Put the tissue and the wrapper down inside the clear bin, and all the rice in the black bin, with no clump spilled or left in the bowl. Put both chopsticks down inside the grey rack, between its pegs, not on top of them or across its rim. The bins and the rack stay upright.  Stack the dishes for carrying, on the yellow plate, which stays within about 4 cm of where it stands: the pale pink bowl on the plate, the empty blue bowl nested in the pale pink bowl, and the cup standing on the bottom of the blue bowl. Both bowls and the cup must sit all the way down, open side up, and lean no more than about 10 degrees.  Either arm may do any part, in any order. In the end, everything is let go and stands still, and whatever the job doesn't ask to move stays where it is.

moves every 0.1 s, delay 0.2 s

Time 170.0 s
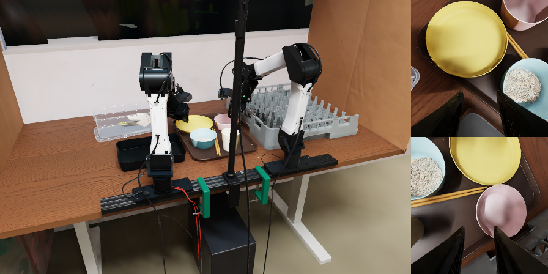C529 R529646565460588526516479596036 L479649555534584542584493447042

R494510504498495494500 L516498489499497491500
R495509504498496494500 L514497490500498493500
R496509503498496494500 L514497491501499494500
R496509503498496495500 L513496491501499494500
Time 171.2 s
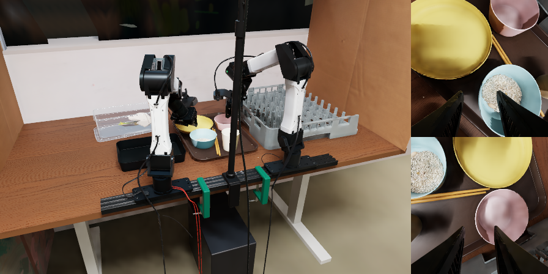C529 R526647566466592520507482598036 L488652551539581544587482455042

R499504501 L504495496501502498500
L502497497
L501500498
hold
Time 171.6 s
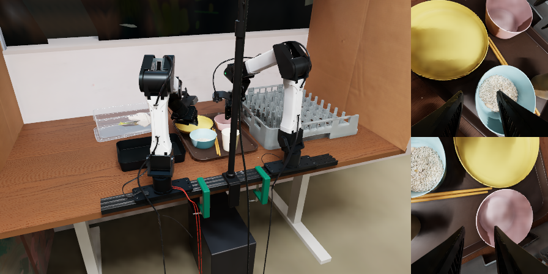C529 R526649566468593518505483598036 L489651551542579545587481454042

hold
hold
R499511500 L500510500500500500495
R498520501 L500518500500500500495
R499526499 L500524499
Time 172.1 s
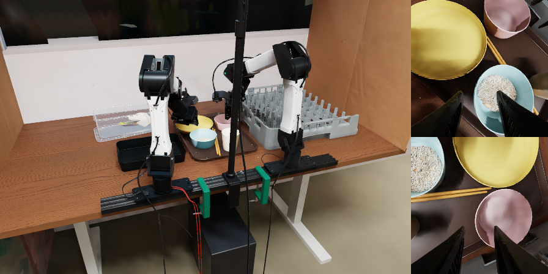C529 R526649567468593519505482598036 L489651550542579545586480453041

R504525493497500498500 L500522499
R504524492496500498500 L500523498496500501500
R503521493 L500521499497500501500
R504522493 L500521499
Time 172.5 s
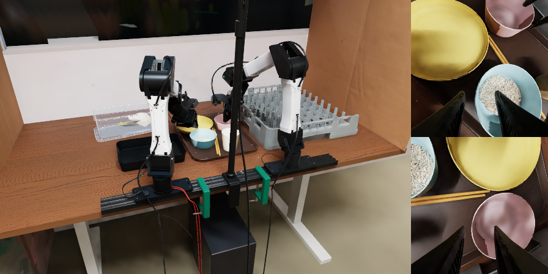C529 R524654569467592520505481598036 L489654551543577547586481453038

R504521492497500499500 L499521499497500501500
R504519492 L499520499497500501500
R504519492 L499520499497500501500
R504518492497500499500 L499519498497500501500
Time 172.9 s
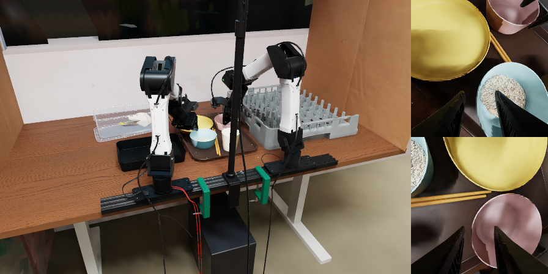C529 R524658569467592520505481598036 L489657551543577547586481453038

R504518491497500499500 L499519498497500501500
R504515491497500499500 L499516499497500501500
R504512491497500499500 L499513499497500501500
R504510492 L499511499
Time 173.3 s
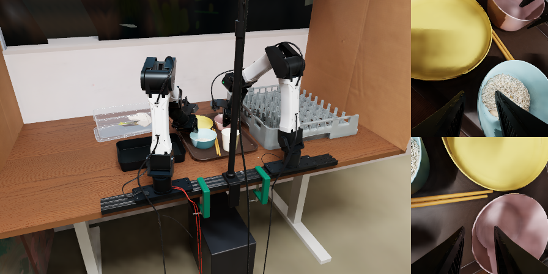C529 R523660569467592520505481598036 L489660551543577547586481453038

R504509492 L499511499
R504509492 L499511499
R503507493 L499511499
R501504496 L499509499
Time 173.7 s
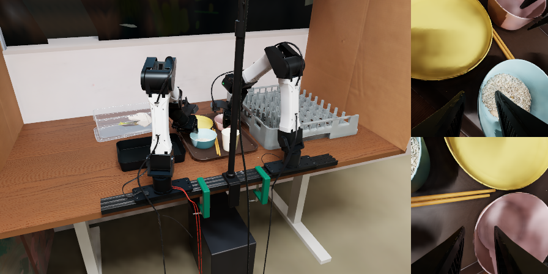C529 R524662568468593519505481598036 L489661551543578546586481453038

R500502498 L499505500
L499502500
hold
hold
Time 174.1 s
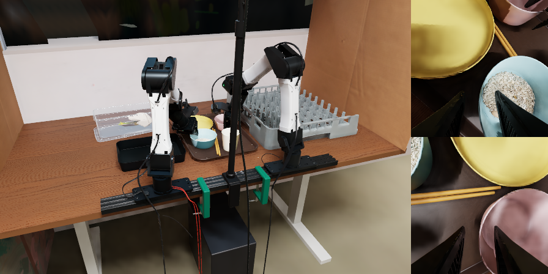C529 R525663567468593518505482598036 L489663550543579545586480453038

hold
R499500499500500500490 L499500500500499500490
R500499499500500500490 L499500500500499500490
R500499500500500500480 L500500500500499500480
R500499500500500500482 L500499501500500500481
R500498500500500500486 L499499500500499500485
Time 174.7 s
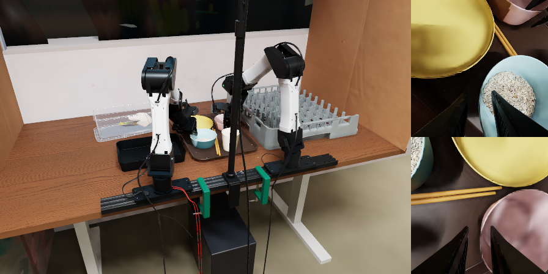C529 R525663567468593518504482598023 L489663550543579545586480453024

R500498500500500500490 L500498501500499500490
R500488500 L500483500500500500495
R500478500 L500468501500500500495
R499468502 L500452504502500500495
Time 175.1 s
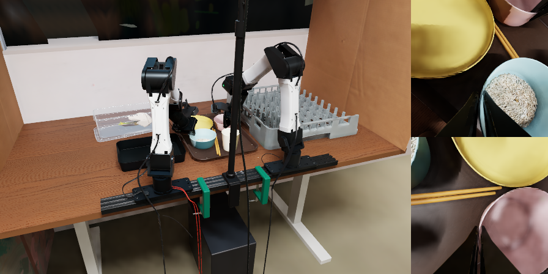C529 R525663567468593518504483598004 L489663550542579544586480453006

R496460506503500502497 L501438513507500499495
R493463511506500504497 L502444518510500499495
R491469513507500505497 L502459517510500498495
R493477510506500504497 L502475511507500499495
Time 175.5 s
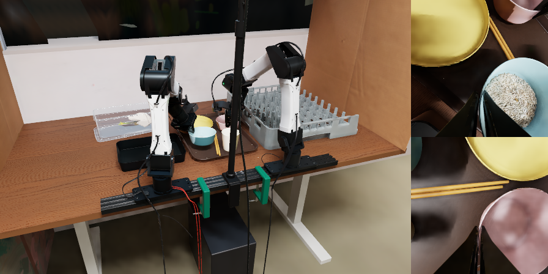C529 R526660564472595512504488599004 L489656547541582539587478455006

R495481509505501503497 L502480508505500499495
R495481509505501504497 L502480508505500499495
R495481509505500503497 L502479508506500498495
R495483508504500503497 L502480508506500498495
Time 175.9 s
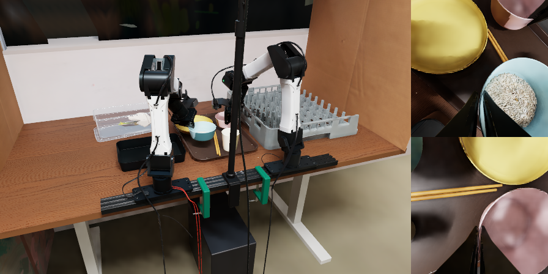C529 R526657565471595514504487599004 L489653548541582541587479455006

R497489505503500502497 L502485506504500499495
R500496502 L502491504
L501498501
hold
